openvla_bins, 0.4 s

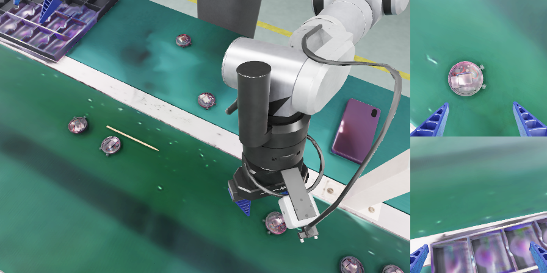R -433 -311 643, -52 83 22, -78 -56 29, 103. L 115 134 497, 11 77 63, -97 22 -11, 69. Camera 535, 1 -45 -89

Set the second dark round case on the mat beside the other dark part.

128 128 128 128 128 128 255 139 134 129 128 128 128 171
